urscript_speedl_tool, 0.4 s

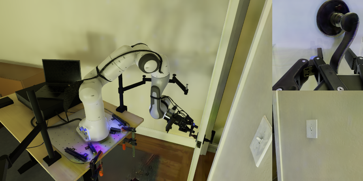R 402 748 853, 84 27 -47, -23 96 13, 42. Camera 734, 0 46 89, 100 0 0

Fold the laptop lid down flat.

speedl(in_tool([0.001, 0.000, 0.001, 0.00, 0.00, 0.00]), a=5)
rq_move(128)
